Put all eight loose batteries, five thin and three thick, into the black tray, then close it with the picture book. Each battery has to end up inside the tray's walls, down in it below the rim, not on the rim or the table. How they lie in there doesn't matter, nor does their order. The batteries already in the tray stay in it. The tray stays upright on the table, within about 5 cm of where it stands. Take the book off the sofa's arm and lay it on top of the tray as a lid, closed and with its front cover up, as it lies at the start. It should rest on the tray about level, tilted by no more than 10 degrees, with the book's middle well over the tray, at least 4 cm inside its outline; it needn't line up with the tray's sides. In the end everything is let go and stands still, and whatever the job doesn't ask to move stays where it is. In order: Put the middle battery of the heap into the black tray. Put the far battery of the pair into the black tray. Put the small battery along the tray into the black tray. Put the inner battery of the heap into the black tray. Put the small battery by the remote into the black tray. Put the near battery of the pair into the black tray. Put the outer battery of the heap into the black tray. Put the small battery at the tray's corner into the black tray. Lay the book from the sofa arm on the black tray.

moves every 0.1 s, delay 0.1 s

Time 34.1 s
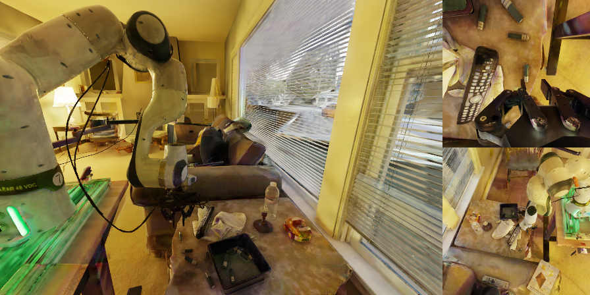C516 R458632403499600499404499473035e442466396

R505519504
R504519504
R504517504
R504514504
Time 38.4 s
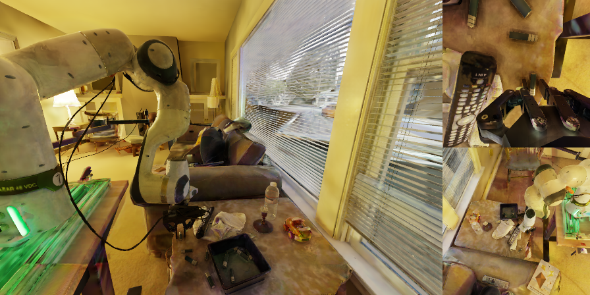C516 R460646402500600500404500473028e444480400

R499499500500500500472
R499499500500500500475
R499499500500500500485
R499499500500500500491
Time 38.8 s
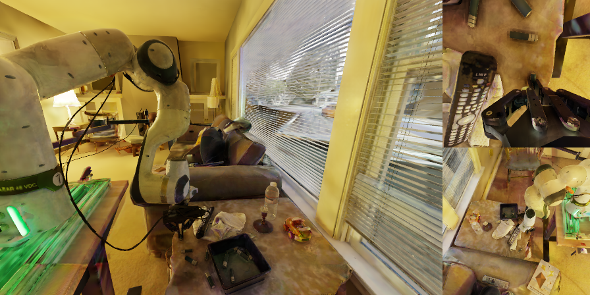C516 R460645402500600500404500473010e444480400

R499499500500500500491
R499499500500500500491
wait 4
R498486499
R499473499
R505451496499496500491
R511432494499494500491
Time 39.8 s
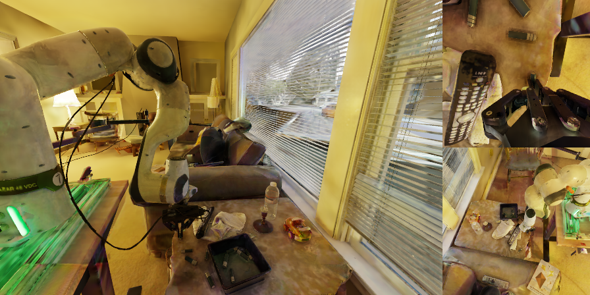C516 R459643403500600501404500473010e444477398

R522435484498493500491
R532443476498493500491
R537455470498493500491
R527471475498495500491
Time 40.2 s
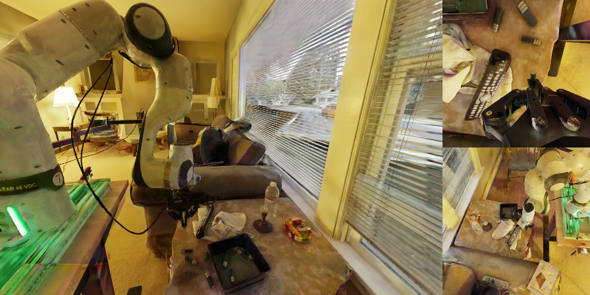C516 R465629401500600502406500466010e447463386

R528483475498495500491
R530491476498494500491
R536495476497494500491
R533496481498495499491
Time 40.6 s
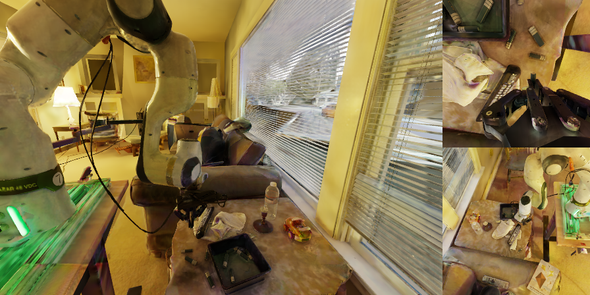C516 R473624394499600502407500462010e452458369

R538496479498496498491
R541497477498496499491
R545498476497495499491
R537499481498496499491
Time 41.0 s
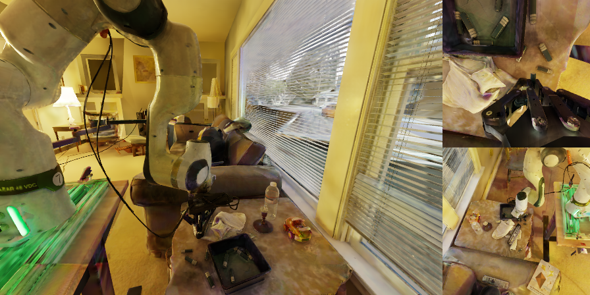C516 R483623388499600502409500458010e454458358

R538501479498497500491
R539503478498496500491
R544505477498496500491
R537505481498497500491
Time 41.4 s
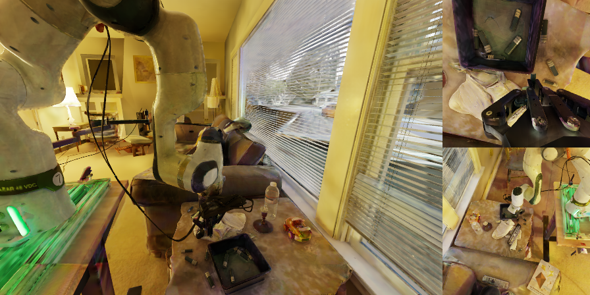C516 R493622381500600502411501454010e455458349

R538506480499497500491
R539506480499496501491
R545505477499496501491
R537505481498497501491
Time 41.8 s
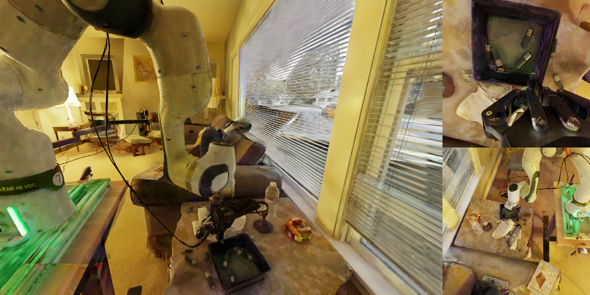C516 R503622375500600501413501450010e456461341

R538509480499497500491
R539513480499496500491
R543516477499496501491
R535514482499497501491
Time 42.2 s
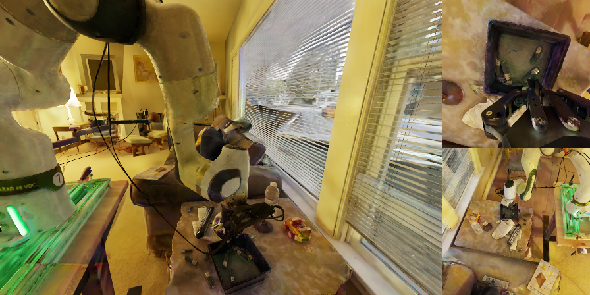C516 R513623369500600501416501446010e457465335

R530523485499497501491
R523529489499497501491
R519533492499497501491
R518532493499497501491
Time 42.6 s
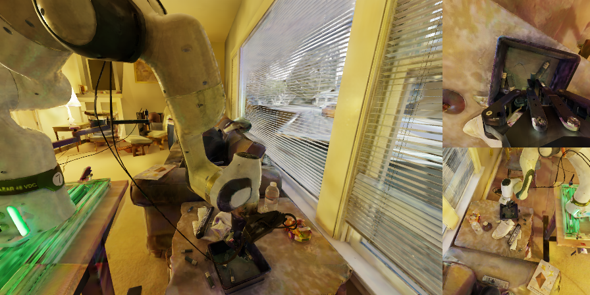C516 R519628365500600502418501442010e459472332

R517528492
R515524491
R512520491
R510517492497500500491
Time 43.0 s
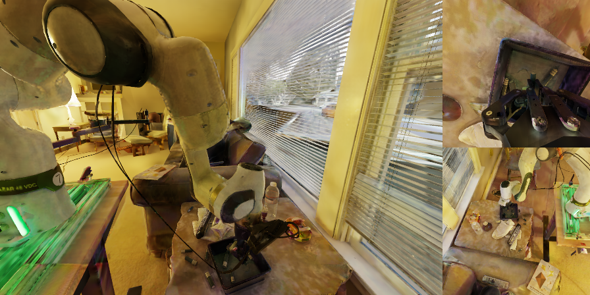C516 R522635365500600503420501440009e461479331

R508515492497499500491
R508514491497499500491
R508514491497499500491
R508513491496500500491
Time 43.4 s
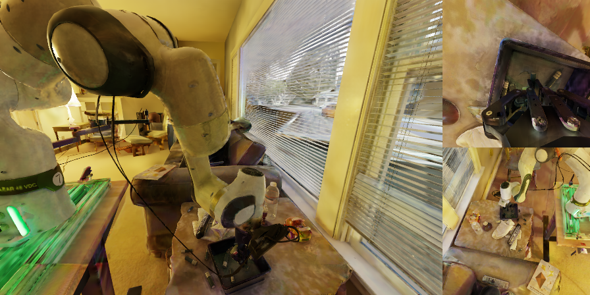C516 R522638365499600503420501440009e462483331

R507510491496500500491
R507508491496500500491
R507505491496500499491
R507504491496500499491
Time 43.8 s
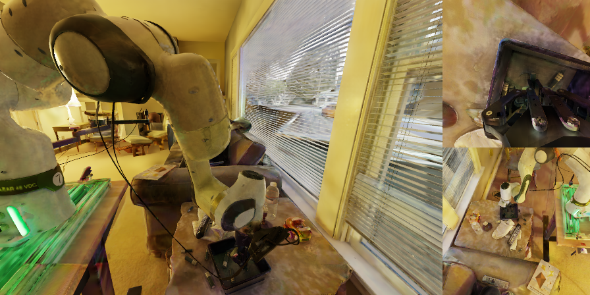C516 R522640365499600503420501440009e462484331

R507504492496500499491
R507504492496500499491
R506503494497500499491
R504503496
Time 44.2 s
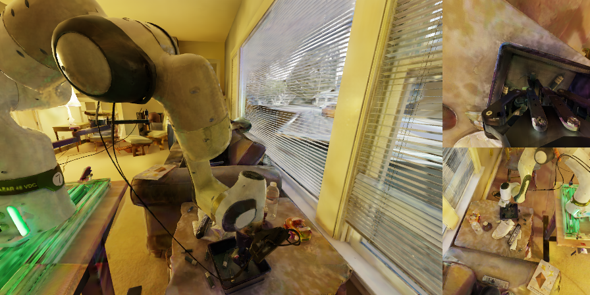C516 R523641364500600502421501439009e462485332

R502502497
R501501498
hold
hold
